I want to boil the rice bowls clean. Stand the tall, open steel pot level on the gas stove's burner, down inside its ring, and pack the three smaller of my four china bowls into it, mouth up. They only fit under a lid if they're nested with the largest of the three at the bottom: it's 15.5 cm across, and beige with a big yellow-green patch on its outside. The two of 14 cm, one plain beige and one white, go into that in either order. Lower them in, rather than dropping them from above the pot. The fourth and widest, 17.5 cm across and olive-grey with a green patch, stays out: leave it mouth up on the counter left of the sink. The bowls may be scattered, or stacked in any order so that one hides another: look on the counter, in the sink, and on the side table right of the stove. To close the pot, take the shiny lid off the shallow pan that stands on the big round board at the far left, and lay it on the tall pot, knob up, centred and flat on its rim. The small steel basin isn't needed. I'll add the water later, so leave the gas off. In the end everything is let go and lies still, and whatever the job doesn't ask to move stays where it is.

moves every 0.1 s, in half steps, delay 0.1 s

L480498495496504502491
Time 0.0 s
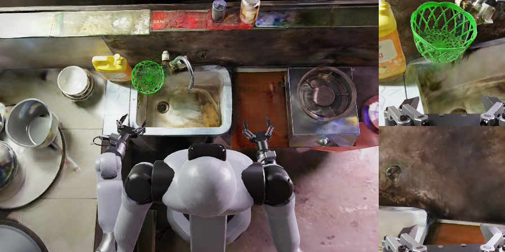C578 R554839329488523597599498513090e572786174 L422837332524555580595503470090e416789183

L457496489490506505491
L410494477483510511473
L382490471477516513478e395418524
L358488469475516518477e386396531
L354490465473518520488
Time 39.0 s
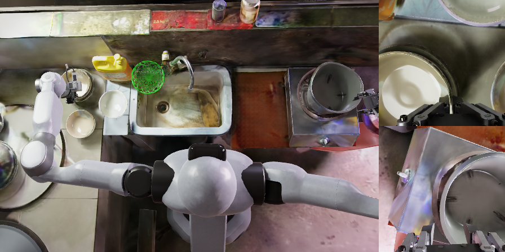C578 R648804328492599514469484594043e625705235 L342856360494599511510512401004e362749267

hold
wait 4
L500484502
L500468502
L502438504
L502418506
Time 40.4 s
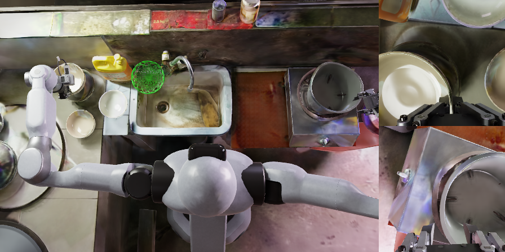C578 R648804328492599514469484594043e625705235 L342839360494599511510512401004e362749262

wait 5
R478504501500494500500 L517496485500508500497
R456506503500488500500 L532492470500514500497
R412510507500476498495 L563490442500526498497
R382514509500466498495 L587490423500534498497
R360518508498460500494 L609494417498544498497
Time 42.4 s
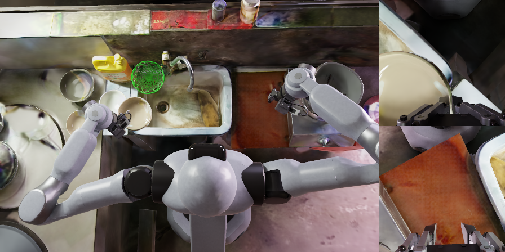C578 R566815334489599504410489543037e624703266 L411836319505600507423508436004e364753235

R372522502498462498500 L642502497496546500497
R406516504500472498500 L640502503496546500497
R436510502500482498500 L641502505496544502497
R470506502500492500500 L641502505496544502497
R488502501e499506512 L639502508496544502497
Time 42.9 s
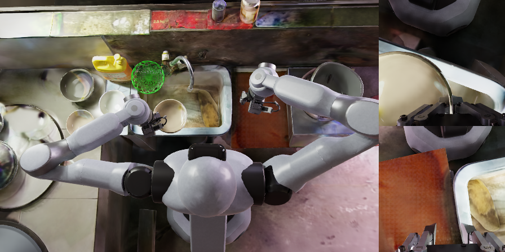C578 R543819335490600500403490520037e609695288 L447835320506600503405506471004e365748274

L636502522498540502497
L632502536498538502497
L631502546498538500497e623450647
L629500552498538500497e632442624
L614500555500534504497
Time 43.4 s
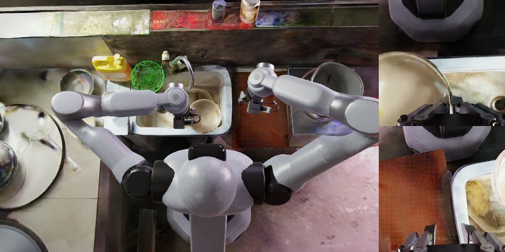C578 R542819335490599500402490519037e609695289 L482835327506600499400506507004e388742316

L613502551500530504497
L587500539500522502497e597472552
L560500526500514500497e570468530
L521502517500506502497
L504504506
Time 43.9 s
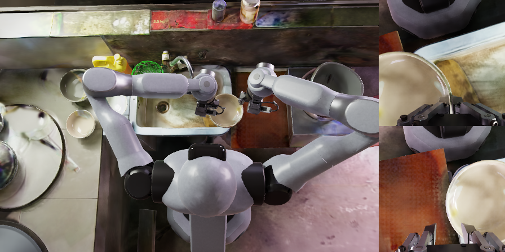C578 R542819335490599500402490519037e609695289 L504835337504600499404504529004e412734332

L498504500
L498502498
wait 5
R499518486
R496536472
R492556462
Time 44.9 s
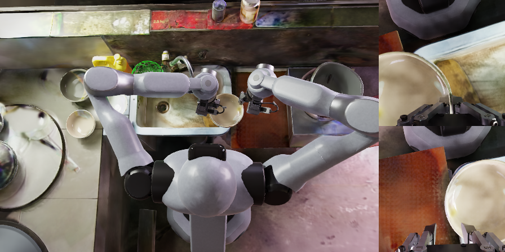C578 R542821334490599501402490520037e609696290 L504835337504600498404504529004e413734333

R490566469
R493564478
R495554486
R498530494498500502463
R500510496498500502463
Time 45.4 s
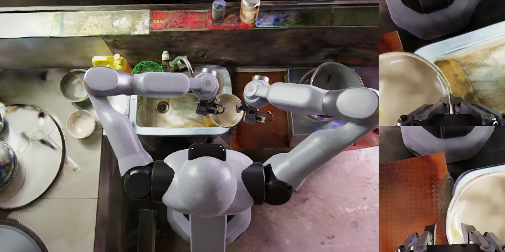C578 R540835330490599501402490519031e607700298 L504835337504600498404504529004e413734333

R500502500500500500475
R502502498500500500495
hold
hold
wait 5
L500500500500500500531
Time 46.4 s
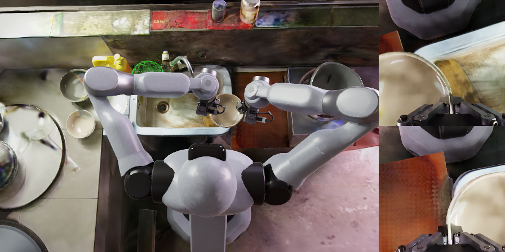C578 R540835330489599501403489519005e607701298 L504835337504600498404504529004e414734333

L500500502500500500531
L500500502500500500524
R492496506 L500500500500500500507
R494496506
R494498506
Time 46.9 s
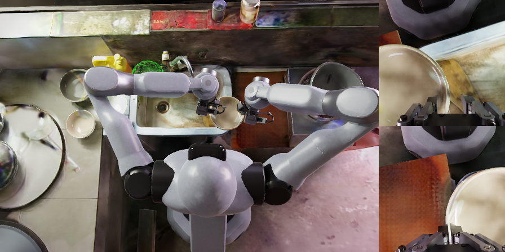C578 R540836329490599500402490519004e607701298 L504835337504600498404504529033e413734332

R498498504
L498478500
L498454500
L496428502
L492414500e490424473
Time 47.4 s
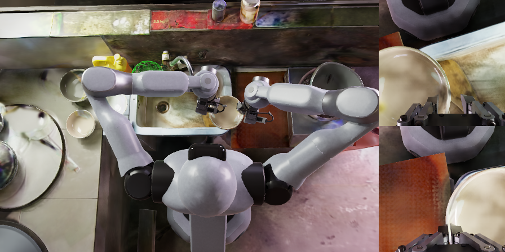C578 R540835330489599500402489519004e608701297 L504829337503600498404504529033e412731331

R520488503500502500497 L466442502502488498500e468434462
R540476506500504498497 L438478504502476498500
R581454513500506496497 L397514494498462498506
R607438516500508496497 L375526492498454496506
R622426523502518496497 L361534490498448494505e375520395
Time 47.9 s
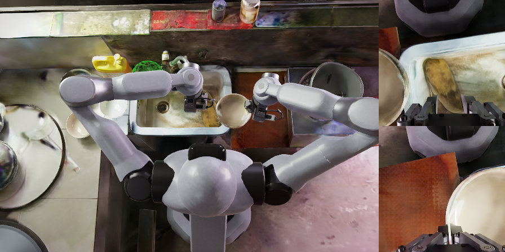C578 R551829330490600499403491521004e614701286 L489821337506600499401506509036e398724319

R623424517502524496497 L361534488498448494500e382526379
R625422514502530498497e553532383 L357532489500448496500
R625422510500532498497e540532393 L359534487500448494500
R623420509500542498497 L363534486500448494500
R623418507500552496497 L363534488500446494500
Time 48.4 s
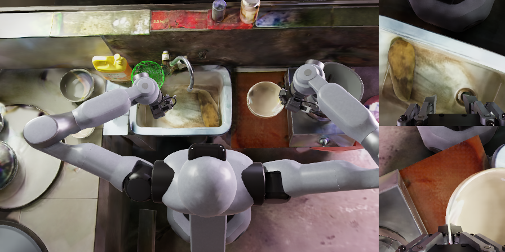C578 R582809332493600500410494544004e626705258 L453829336511599504408511464039e370735286

R633436506500560496497 L363532490502446494500
R643454505500566494497e461446458 L363532492502446494500
R651476505498568496497e453436485 L363532494502446494500
R657488507496568494497 L361532494504446494500
R653498509494560496497 L359532495504446494500
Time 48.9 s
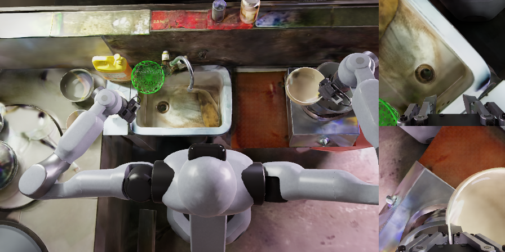C578 R615797334496600502446496584004e622698247 L417837335512599511435516426039e362755249

R645500513494550496497e483478547 L359532495504446496500
R609498513498536496497e479474547 L362532496504448498500
R581498507498524496497 L366530496506450498500
R538500502498512498497 L398522496504462498500
R518500497e481480519 L432516494502474498500e505492482
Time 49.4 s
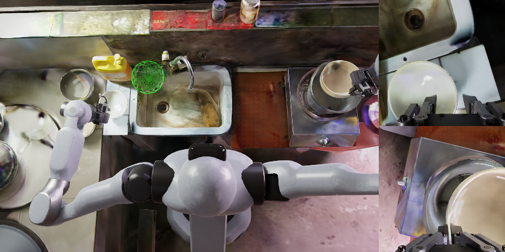C578 R641797337498600500476499597004e619694255 L384844334507598520473521406039e366766229

R504500496e481478513 L468508500500488498500e500486494
R506498496 L488506497
R504502496
R504500498
hold
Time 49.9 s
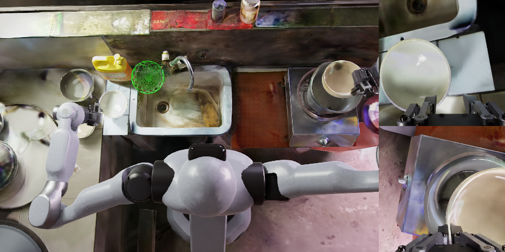C578 R642797337498600500477500597004e617692257 L378846334507598521481522404039e367765227

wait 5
R500518500504508502497 L514518501502500502500
R500538502508516504497 L526536502
R496570498506512504497 L532556500
R496590496e519524517 L524566505500500502500
R492602496 L512564505
R494602494 L506556504
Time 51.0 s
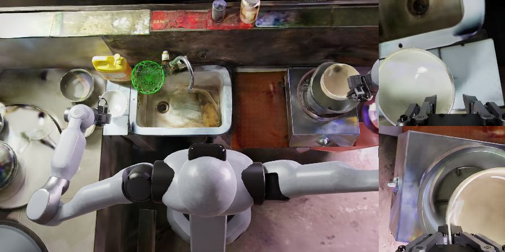C578 R643811337498600504485496599004e620696258 L383857336505597523482524405039e365763231

R494588496 L498530500
R492576500 L498512496
R494554504
R494542502
R496526504
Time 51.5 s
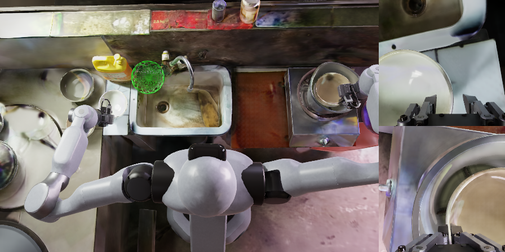C578 R642830336497600503485497599004e625703263 L383862337505597522482523404039e364761234

R496516504
R496506504
R498502504
R498502504
R498502504
R498500504
R498500504
R498500504
hold
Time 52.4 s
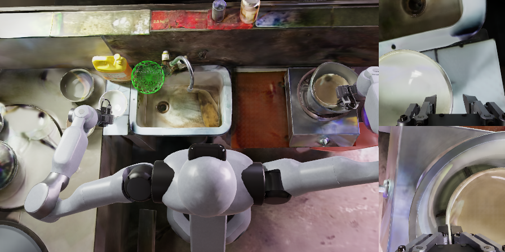C578 R642833337497600503485497599004e626705264 L383862337505597522482523404039e364761234

hold
hold
hold
R500500500500500500514 L500500500498500500460
R500500500500500500511 L500500500500500500460
R500500498500500500508 L502500500500500500472
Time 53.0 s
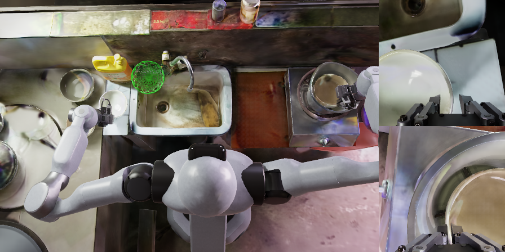C578 R642833337497600504485496599010e626705264 L383862337505597522481523404018e364761234

L502500498500500500492
R500502496 L502498500500500500495
R500502496 L500498500500500500495
R498502496 L500498500500500500495
R498484496 L500478500
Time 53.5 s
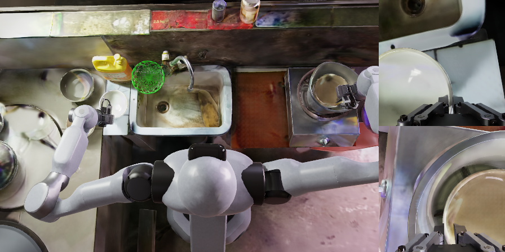C578 R642833337497600504485496599014e626705264 L383862336505597522481523404006e364761234

R500466498 L500458502
R504442502 L502446508
R506432502 L503446510
R512412505 L500466508
R516398505 L500486508
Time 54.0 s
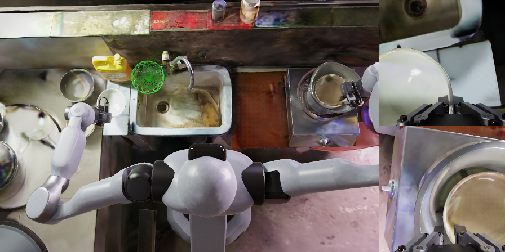C578 R642821337497600503485497599014e623700261 L383853336505598521482522404006e365763231

R516416507 L500496502
R512442505 L500496502
R504474500 L500496504
R504488502 L500496504
hold
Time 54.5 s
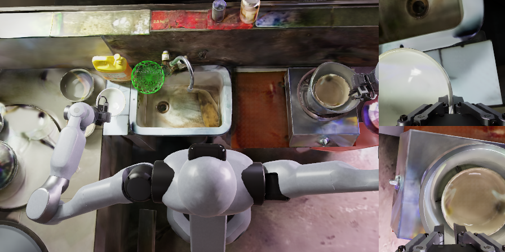C578 R644807337497600504485496599014e619695257 L383852336505598522482522404006e365763231

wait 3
R480500499500492500505 L517498489500508500495
R460502500502486500505 L535496476500516500495
R416508501504472502516 L567492452498530498495
R384510499506462502513 L592486434498542498495
R364512496506456504514 L612482433500548500495
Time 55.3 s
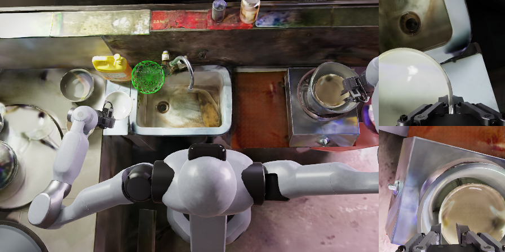C578 R634808337497600505472494596025e618694255 L393851330509597520467522408006e366764227

R357514495506454504508 L620482437500550500495
R358516497506452506505 L632482458498550498495
R355514495506452506500e512514497 L635484476498548500495e472464566
R357516495506454506500e517520509 L638484494498550500495e463452610
R356518497504454508500 L638486498498550500495
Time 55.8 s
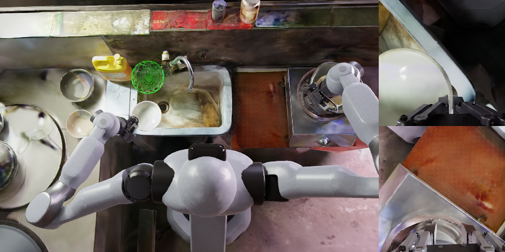C578 R600811337491599508437488577036e618693253 L424846320517597514431522431006e366760232

R357522495504454508500 L635486506498548500495
R359522493504452506500 L635486506498546500495
R359522491502452506500 L631488510498546502495
R359522493502454508500 L629488510498546502495
R367522492500456508500e483504585 L626488524498544502495
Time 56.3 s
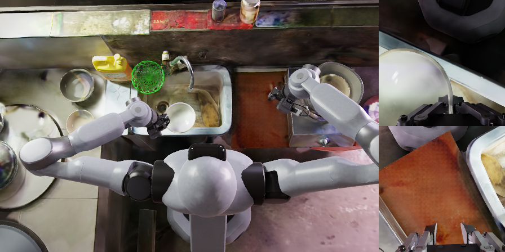C578 R566816336482598507413481545036e618695265 L459842322522598505409522464006e366743277

R375520490500458506500e475504588 L624488537500542500495
R405514494502468504500 L623488547500540500495
R436510494500478504500 L623488549500538502495
R470506496500490502500 L619488551500536502495
R490502499 L615488547500534500495
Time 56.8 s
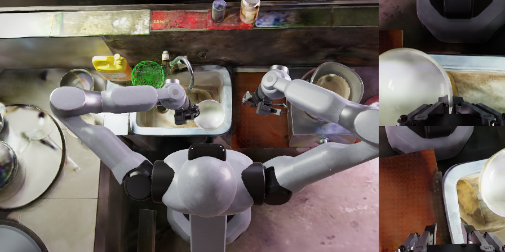C578 R543819335477597502405477520036e613695281 L490838330521598495402521500006e390731316

L585492539500524500495
R496500500 L558494529500514500495
L525500515
L508502506
hold
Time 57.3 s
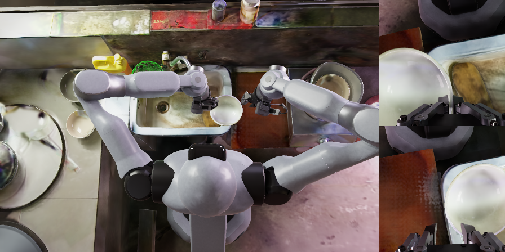C578 R542820335477597502405477519036e613695282 L506836337520598492404521516006e407730328

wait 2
R495516486498500500500
R488532473496500502500
R484552469
R484564475496500500500
R487560481
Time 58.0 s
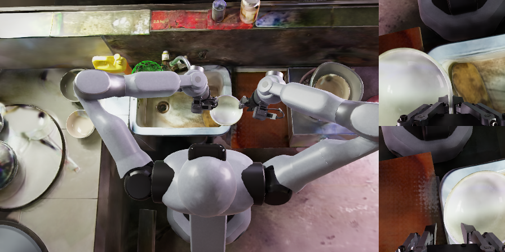C578 R539827332476597502405476520036e612697286 L506837337520598492403521516006e407730328

R489550491
R494526498498498500464
R498508500498500500464
R500500506500500500476
R500500502500500500495
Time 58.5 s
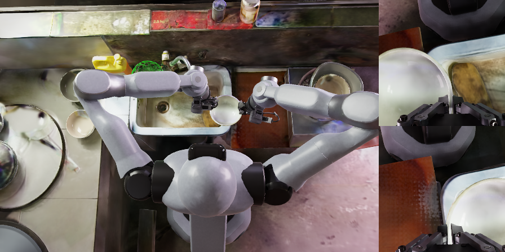C578 R537835330476597500405477519006e610700293 L506837337520598492403521516006e407730328

R502500502500500500495e508506498
R502500502500502500495e508506496
hold
hold
hold
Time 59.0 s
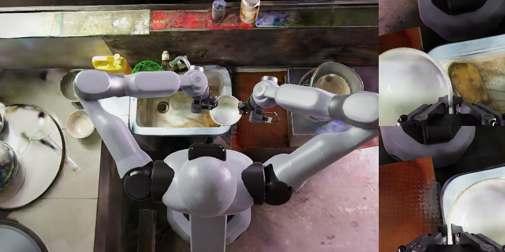C578 R537835329476597499405477520006e611701293 L506837337520598492403521516006e407730328

hold
L500500500500500500529
L500500500500500500529
L500500500500500500523
R496500498 L500500500500500500507
R498500498
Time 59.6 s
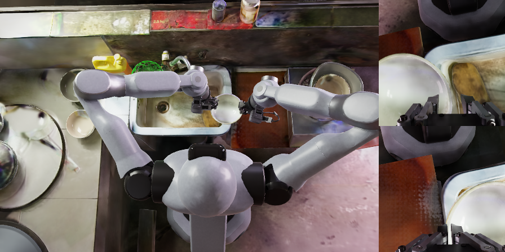C578 R538835330476597500405477520006e611701293 L506837337520598492403521516033e407730328

R498498498
hold
L494476500
L490454503
L482428507
L474418506
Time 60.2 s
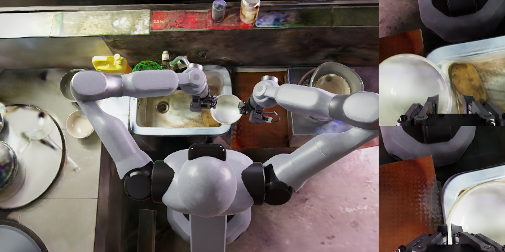C578 R538835330476597500405477520006e611701292 L505831336519598491403521515034e404728325

R516490501500504500495 L448446501504486498500
R534480502500508500495 L423482493504472498500
R570460504502520498495 L386512477500462500506
R594446502500528498495 L368522472498456500506
R607436506500532498495 L358526467498452500505
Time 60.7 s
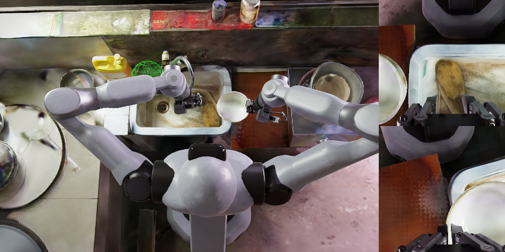C578 R547829330477597502407477529006e617701281 L486823335522598497403522495037e386727308

R613432507502532496495 L360524464500452500500
R615430513502534496495 L362524464500452500500
R615430513502534498495e525526388 L364524466500450500500
R617428515502536496495e514522403 L366524468500450498500
R615426515502536498495 L366524468500450498500
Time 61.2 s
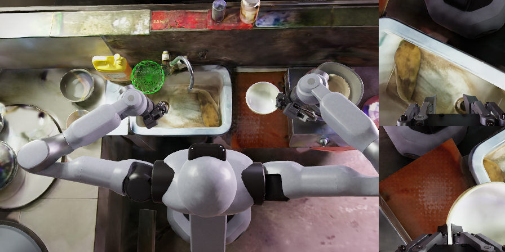C578 R575812331481598507418480554006e626704251 L449829328520598508414521454040e364745267

R621432515502536498495 L366524470500450498500
R629438514500538496495 L366524470500452498500
R633462516498540494495 L362522474502450498500
R639480518500542494495 L358524473502448500500
R641494513498542496495 L358524473500448500500e546506395
